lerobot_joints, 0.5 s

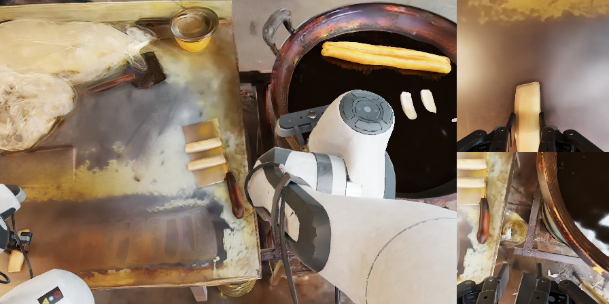R joints -3 -29 19 -171 20 151 -21, 346 -179 193, 16 5 -99, 31 -95 0, 38. L joints 41 15 1 -168 -7 182 46, 219 465 12, -1 -1 -100, 5 -100 1, 31. Camera -3 -42 970, 47 3 -88, 6 -100 0
{"right_j1.pos": -3.1, "right_j2.pos": -28.9, "right_j3.pos": 18.7, "right_j4.pos": -170.5, "right_j5.pos": 20.3, "right_j6.pos": 150.7, "right_j7.pos": -21.4, "right_grip.pos": 42, "left_j1.pos": 41.5, "left_j2.pos": 14.5, "left_j3.pos": 0.9, "left_j4.pos": -168.3, "left_j5.pos": -6.6, "left_j6.pos": 182.2, "left_j7.pos": 45.7, "left_grip.pos": 35}

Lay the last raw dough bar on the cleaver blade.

{"right_j1.pos": -3.1, "right_j2.pos": -28.9, "right_j3.pos": 18.7, "right_j4.pos": -170.5, "right_j5.pos": 20.3, "right_j6.pos": 150.7, "right_j7.pos": -21.4, "right_grip.pos": 42, "left_j1.pos": 22.4, "left_j2.pos": 8.3, "left_j3.pos": 6.4, "left_j4.pos": -169.1, "left_j5.pos": -4.1, "left_j6.pos": 176.8, "left_j7.pos": 40.5, "left_grip.pos": 34}
